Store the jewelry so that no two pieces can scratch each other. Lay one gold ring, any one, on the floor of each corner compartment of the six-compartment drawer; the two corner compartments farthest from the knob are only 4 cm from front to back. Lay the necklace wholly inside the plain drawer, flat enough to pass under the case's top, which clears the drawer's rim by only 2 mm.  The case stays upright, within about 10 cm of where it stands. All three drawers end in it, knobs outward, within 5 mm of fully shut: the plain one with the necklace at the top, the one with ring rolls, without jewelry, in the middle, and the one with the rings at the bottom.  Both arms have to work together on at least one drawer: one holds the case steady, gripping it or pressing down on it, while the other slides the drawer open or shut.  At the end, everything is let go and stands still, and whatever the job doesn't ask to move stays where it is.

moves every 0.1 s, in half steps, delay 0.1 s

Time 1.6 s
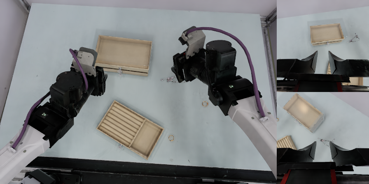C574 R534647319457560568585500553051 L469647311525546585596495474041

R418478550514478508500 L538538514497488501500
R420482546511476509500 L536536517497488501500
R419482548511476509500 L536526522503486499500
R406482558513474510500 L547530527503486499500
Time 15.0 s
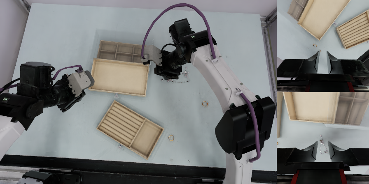C574 R526673319456590502503499600040 L448657293544581538550512415026

R504522480492492492500 L515506459473526486500
R502516481492494494500 L513504460473524486500
R499510482493496497500 L511502463474524485500
R498510480491496496500 L513502464474522485500
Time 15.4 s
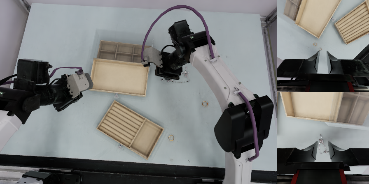C574 R527674319458591501501499600040 L446657292544584532542512410026

R497510481491496496500 L517506464475518483500
R498508484493498497500 L525506463476514481500
R498504490 L528506464476508479500
R498494499 L529506469476506479500
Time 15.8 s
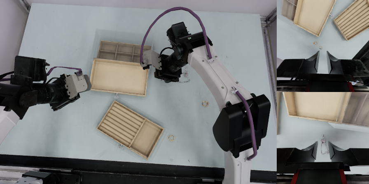C574 R527676316459591497500503600040 L445657292544585528537511408026

R501492503 L528504470479504478500
R500492504 L530504471479504478500
R500492504 L527504472481504479500
R500492504 L525500476484504482500
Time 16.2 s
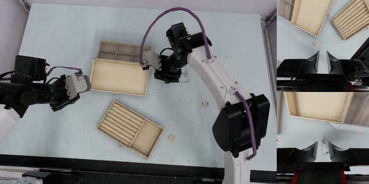C574 R527676316460591496499504600040 L445658290547585523536506407026

R500492504 L522496483489502485500
R500492504 L517494490494502489500
R500492504 L513496495497500492500
R500494504 L507498499
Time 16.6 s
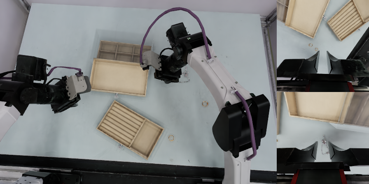C574 R527676316460591496499504600040 L448657288552584518535499406026

R500494504
R500494504
R498494504
R498494504
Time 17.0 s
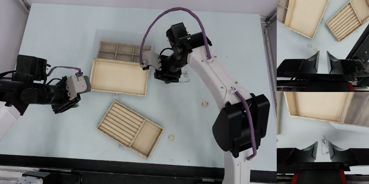C574 R527676316460591496499504600040 L448657287553583518535498406026

R498494504
R498494504
R500494504
R498494504
R498494504
R499494502
R499494502
R499494502
R499494502
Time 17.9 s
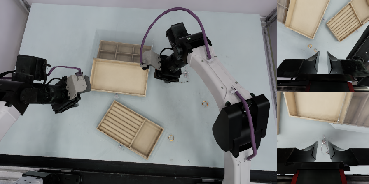C574 R527676316459591497499503600040 L448657288553583519535499406026

R499496502
R500496500
hold
hold
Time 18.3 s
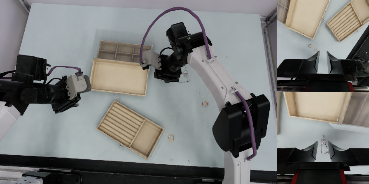C574 R527676317459591497499503600040 L448657288552583519535499406026

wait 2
R501504498
R501504498
R500520500497496501500
R499534502497492501500
R499534502498492499500
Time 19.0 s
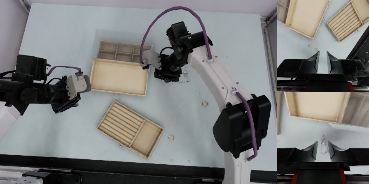C574 R527675317459591498499502600040 L448657288552583519536499407026

R496544498497490501500
R497554497496490500500
R498556495494492499500
R500562489490492498500
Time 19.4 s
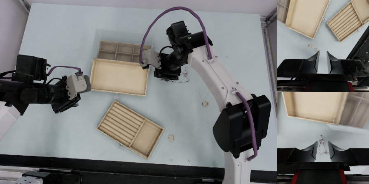C574 R526675319458591500497498600040 L448657288552583519536499407026

R500568485488494497500
R503572484488494497500
R503578482486496496500
R503578482486496496500
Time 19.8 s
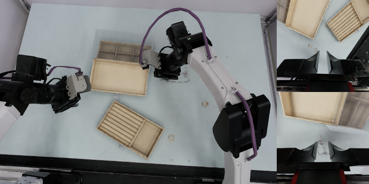C574 R526677319458591501496497600040 L448657288552583519536499407026

R503578482486496496500
R503572482486496496500
R505566483486496496500
R505560483488496497500
